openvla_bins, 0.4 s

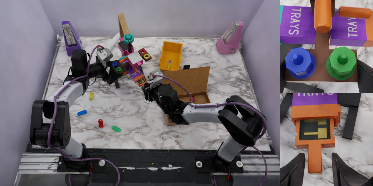R 29 -32 959, -50 -62 61, 86 -44 26, 28. L -110 -112 945, 80 -33 50, 55 72 -42, 71. Camera 936, 1 -50 -87

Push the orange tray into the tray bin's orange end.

118 114 132 126 125 126 84 128 128 128 128 128 128 175
